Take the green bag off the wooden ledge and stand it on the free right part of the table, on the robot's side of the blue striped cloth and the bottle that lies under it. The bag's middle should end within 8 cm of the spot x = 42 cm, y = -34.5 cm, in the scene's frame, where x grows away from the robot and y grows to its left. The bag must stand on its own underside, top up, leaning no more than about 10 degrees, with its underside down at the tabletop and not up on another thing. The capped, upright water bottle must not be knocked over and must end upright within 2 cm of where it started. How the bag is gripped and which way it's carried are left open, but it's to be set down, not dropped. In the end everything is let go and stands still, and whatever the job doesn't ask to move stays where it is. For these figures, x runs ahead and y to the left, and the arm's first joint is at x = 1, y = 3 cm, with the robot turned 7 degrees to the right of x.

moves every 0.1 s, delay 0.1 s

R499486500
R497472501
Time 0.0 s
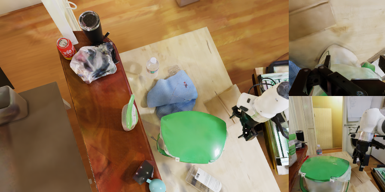C575 R596777284483596478525482405084e721680318

R494449502
R491431504500500501500
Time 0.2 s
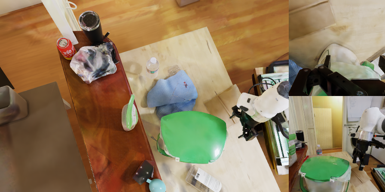C575 R596774284483596477525482405084e722680318

R485420507498496504500
R481417511497493508500
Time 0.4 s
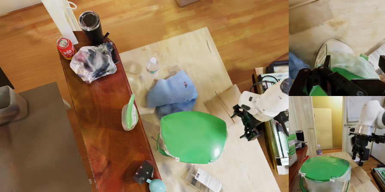C575 R594765283482595476526481405084e723681318

R475421515496490510500
R470425516496488511500
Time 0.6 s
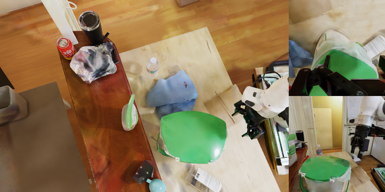C575 R591753284478594474529481406084e724682319

R462432515495486511500
R455437514495485511500
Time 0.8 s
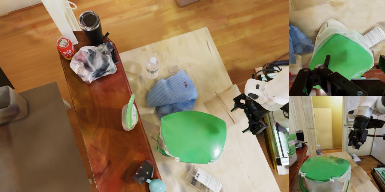C575 R586742287473592471535481408084e724682320

R451450512495486509500
R450462510495488507500
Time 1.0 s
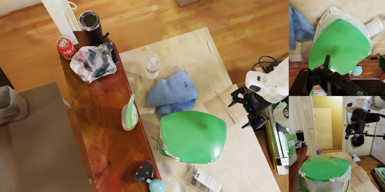C575 R581733289469589467542482411084e721681322

R450470509496488506500
R462480506497491504500
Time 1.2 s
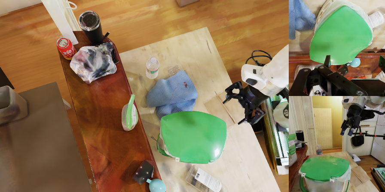C575 R574727291467587463547482414084e716679323

R461482506498491505500
R458483507497491505500
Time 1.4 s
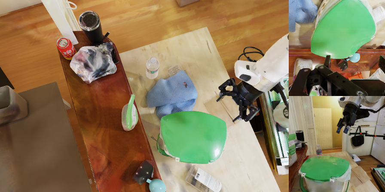C575 R567725293466585461551482416084e710678323

R453481509496490507500
R461485508497492506500
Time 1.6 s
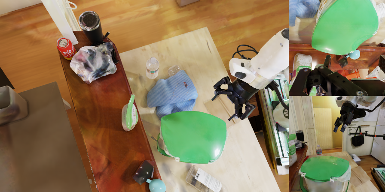C575 R564723294465584459554482418084e707677323

R458488510498492506500
R455490509497491507500
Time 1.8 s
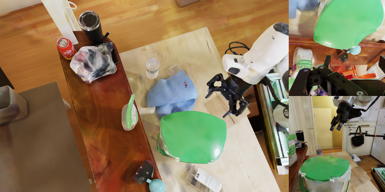C575 R558722295464582456557482420084e702676322

R450489510497490508500
R458492509498492506500
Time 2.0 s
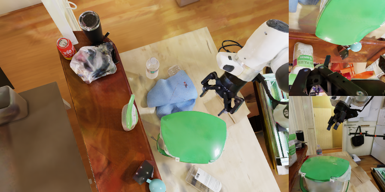C575 R551720297462579452561483423084e696675322

R456494510498492506500
R455495509498491507500
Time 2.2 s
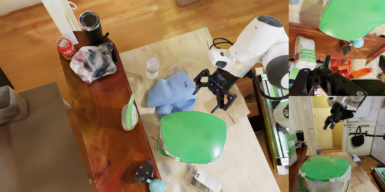C575 R546720299461578451564484425084e691675320

R450495511497490508500
R459496510498492506500
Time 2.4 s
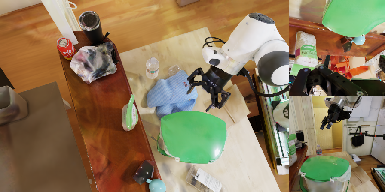C575 R541720300461576448566484427084e687675319

R457497510499492506500
R454497509499491507500
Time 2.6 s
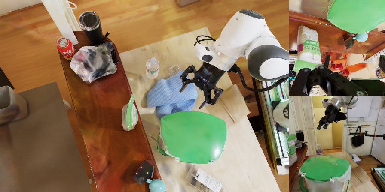C575 R536721302460574446569485429084e681675317

R449496511498490509500
R458497510499492507500
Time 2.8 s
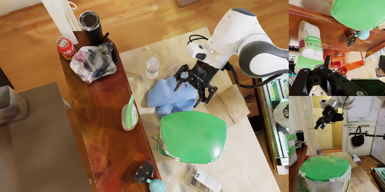C575 R531720302460571443572485432084e675676315

R456499513500492507500
R453499513500492507500
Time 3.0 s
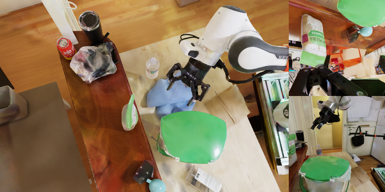C575 R525721304459569440574487434084e668678312

R449498515499491508500
R458499514500492507500
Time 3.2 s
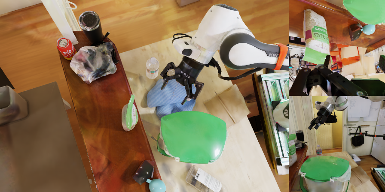C575 R519721305459567438576488437084e662680310

R456501514500492507500
R453501513499491508500
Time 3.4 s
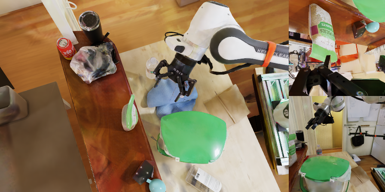C575 R514721307459565436579490439084e654683309

R451499513499490508500
R458500512499492507500
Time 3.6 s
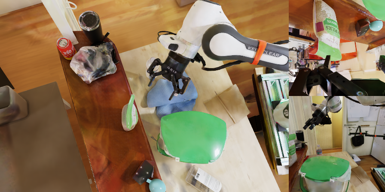C575 R508721309458563434581492441084e648687310

R462501511500492506500
R467500508500493506500
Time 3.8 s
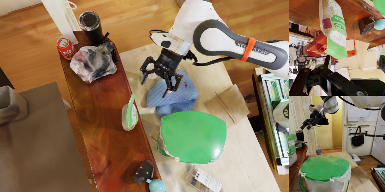C575 R502722311459561432582493444084e641692311

R471497507500493506500
R475496506500494506500
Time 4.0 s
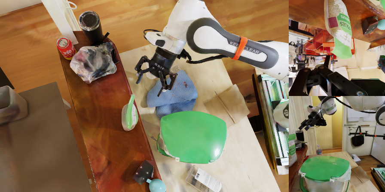C575 R498723312459560431584495445084e636696313

R479495506500494505500
R485495504500495504500
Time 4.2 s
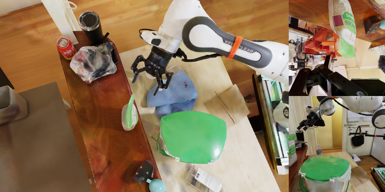C575 R495723313459559430585496447084e633699315

R487495504500495504500
R488495503499496503500
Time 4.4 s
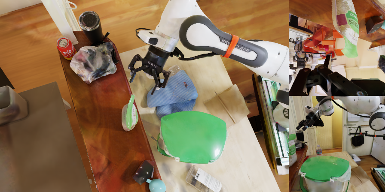C575 R493723313459558430586497448084e630702317

R489495503499496503500
R489495503499496503500
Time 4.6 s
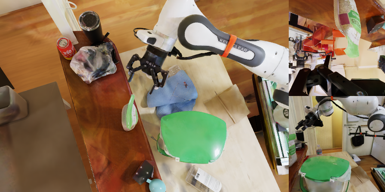C575 R491723313459558429586498449084e629704318

R489496503499496503500
R492495502499497502500
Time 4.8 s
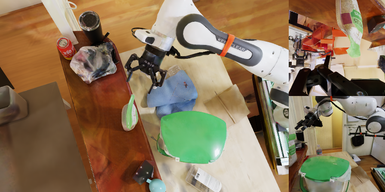C575 R490723314459557429587499450084e627706319

R495495502
R497495501
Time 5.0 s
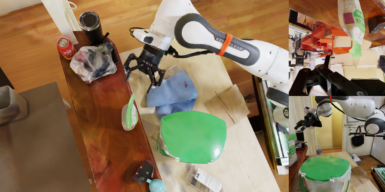C575 R489724314460557428587500451084e626708320

R499493500
R500493500
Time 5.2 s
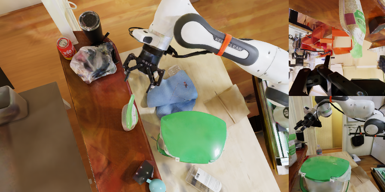C575 R488724314460557428587500451084e625709321

R500494500
R500496500
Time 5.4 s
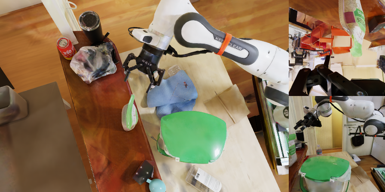C575 R489723314460556428588500452084e625710322

hold
hold
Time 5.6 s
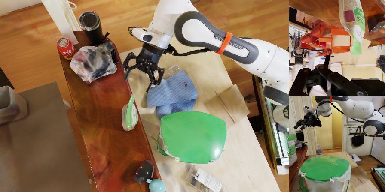C575 R489722315460556427588500452084e625711322

hold
hold
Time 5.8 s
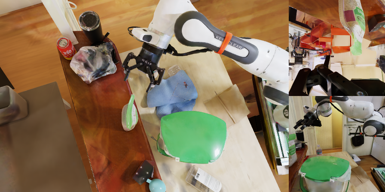C575 R488722314460556427588500452084e625711323

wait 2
R497509489500499500500
R494519478500498500500
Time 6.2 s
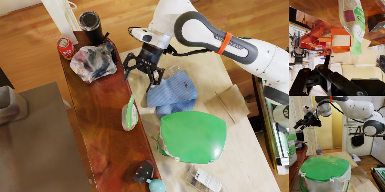C575 R488722314461556427588500452084e625711322

R493523474
R491528470501497501500
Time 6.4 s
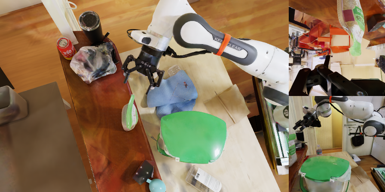C575 R488724311462556426588499453084e624712322

R491527472
R492525476502498502500
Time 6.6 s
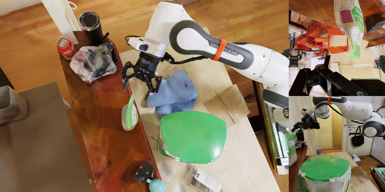C575 R487728307464556425589497455084e623713320

R493521480502499503500
R494518485502499503500
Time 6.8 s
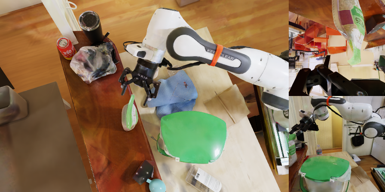C575 R486731303465556425590497456084e622713318

R495515488502500503500
R496514491502500503500
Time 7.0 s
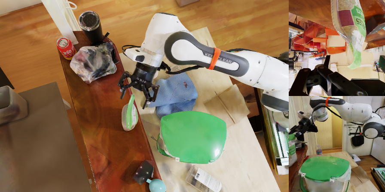C575 R485733300465555424590497456084e622714317

R497512492502500503500
R497512493502500503500
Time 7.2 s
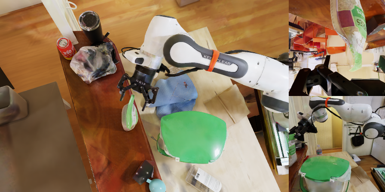C575 R484734299465555424590497456084e622714317

R497511493502500503500
R497511493503500503500
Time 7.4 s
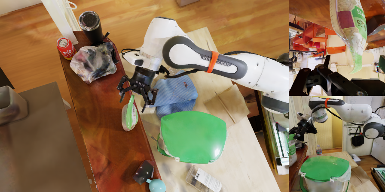C575 R484735298465555424590497457084e622714316

R497511494503500503500
R498509496503501503460
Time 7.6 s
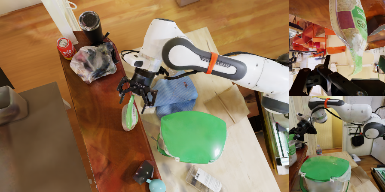C575 R484736297465555424590497457084e622714316

R499508498503501503460
R500507499503500503460
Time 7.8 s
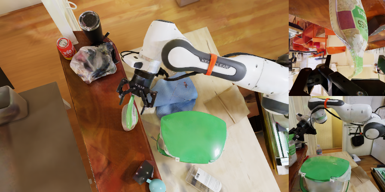C575 R483737296465555424590497456072e622714315

R501505500503500502460
R501504500503500502460
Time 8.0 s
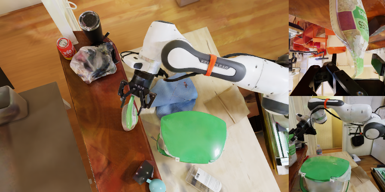C575 R483737296465555424590497456059e622714315

R501504500502500502460
R502504500502500502460
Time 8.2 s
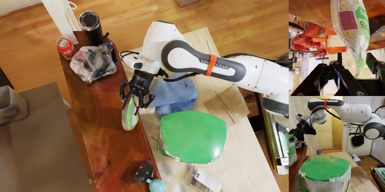C575 R483737296465555424590498456041e622714315

R502505501502500501463
R502505503502501500472
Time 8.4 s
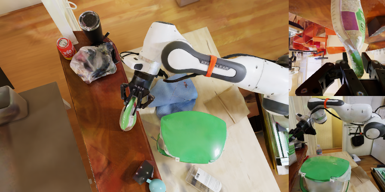C575 R483737295464555425590500457022e622713314

R502505504501501500478
R500504505501501500481
